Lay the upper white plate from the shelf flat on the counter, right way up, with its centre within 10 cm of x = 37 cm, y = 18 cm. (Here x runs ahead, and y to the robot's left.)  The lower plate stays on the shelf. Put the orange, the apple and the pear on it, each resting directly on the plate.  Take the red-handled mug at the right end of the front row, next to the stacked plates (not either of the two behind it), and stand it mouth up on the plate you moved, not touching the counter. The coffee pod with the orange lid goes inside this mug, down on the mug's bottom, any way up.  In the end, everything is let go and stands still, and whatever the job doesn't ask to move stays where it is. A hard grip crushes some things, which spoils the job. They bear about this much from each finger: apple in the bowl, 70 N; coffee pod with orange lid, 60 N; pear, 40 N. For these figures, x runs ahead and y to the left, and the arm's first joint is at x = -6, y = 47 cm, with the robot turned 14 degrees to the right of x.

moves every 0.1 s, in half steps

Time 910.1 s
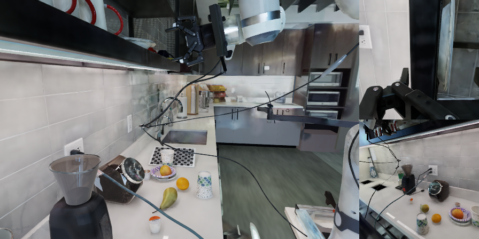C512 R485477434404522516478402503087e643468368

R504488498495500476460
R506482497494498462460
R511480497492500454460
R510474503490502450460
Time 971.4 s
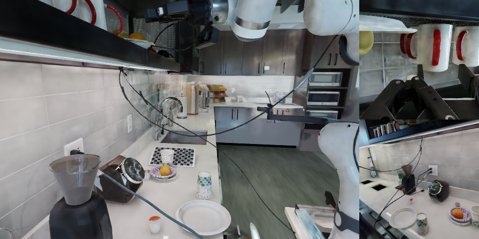C512 R472462408404515476524501403048e643473418

R424538479492496521482
R433524480493494517492
R439504486494494515500
R441490491493494512500
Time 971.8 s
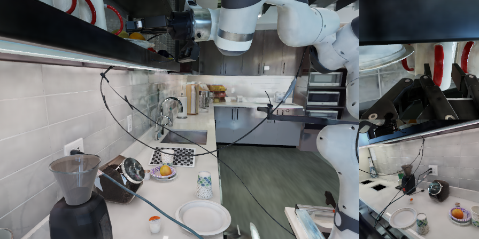C512 R460468404403508475525501403035e628477429

R438486492495496509500
R446484494496496507500
R454482496497498505500
R459482499
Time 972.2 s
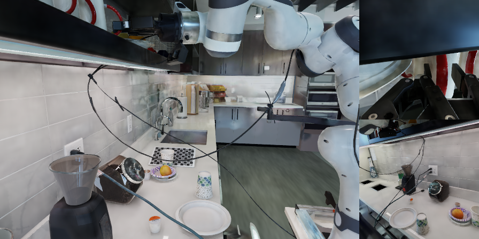C512 R453469401404505473527500404035e619479431

R460482502
R469482505
R480484507
R488484509
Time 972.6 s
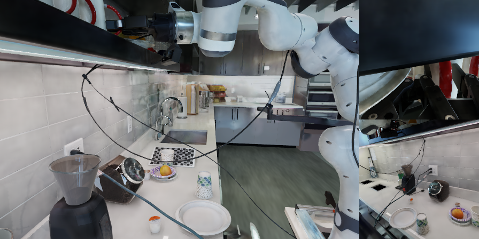C512 R449469401404505473527499404035e615480432

R492484509
R492486509
R492486509
R493488508
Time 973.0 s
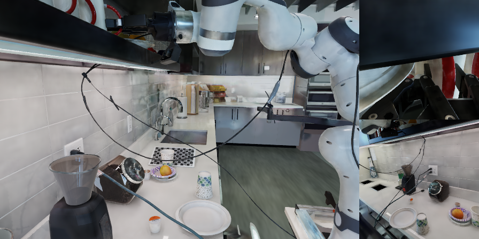C512 R449467402404504473527499404035e615480432

R495492504
R497496501
hold
hold
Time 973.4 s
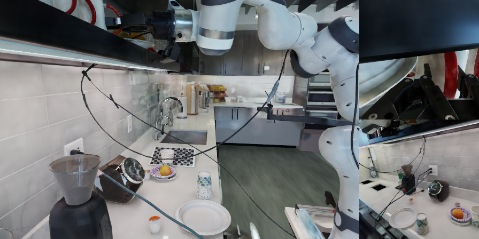C512 R448466402404504474526500404035e615479431

hold
hold
hold
R498502499500500500466
R498502499500500500466
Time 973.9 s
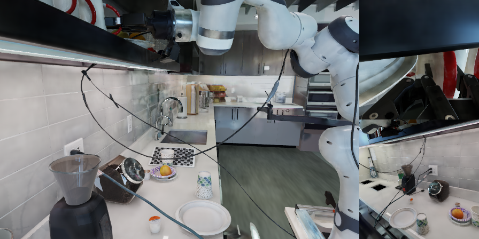C512 R448466402404504474526500404027e615479431

R500502500498500499468
R500502500498500499478
R500502500498500499487
R501502498498500499493
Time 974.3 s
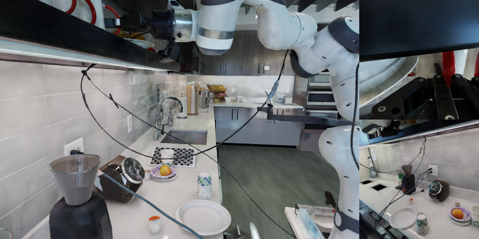C512 R448466402404504474526500404007e614479431

R501502498498500499493
R501502498498500499493
hold
hold
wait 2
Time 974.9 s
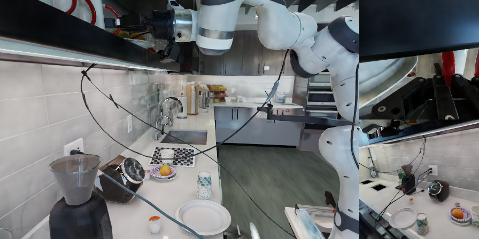C512 R448466402404504474526500404007e615479431

R503490502
R506476506
R523464516
R541454526
R578454522
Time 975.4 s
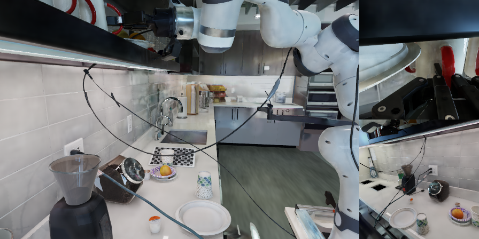C512 R450464404404504474526500403007e618478429

R610462510
R647476493500504496494
R667486483501508491494
R640494486500508493494
